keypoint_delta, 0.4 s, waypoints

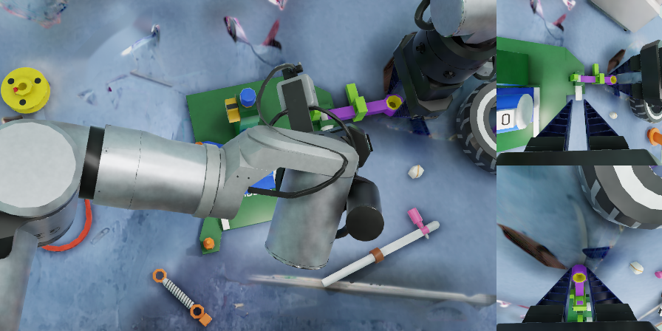R 251 844 334, -6 100 -1, 22 0 -98, 30. L 134 797 257, 19 83 52, 92 -34 20, 24. Camera 858, 2 96 27, 100 -3 0

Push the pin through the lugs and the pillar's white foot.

R501500500495500514501500486 L500500500496501499504498501
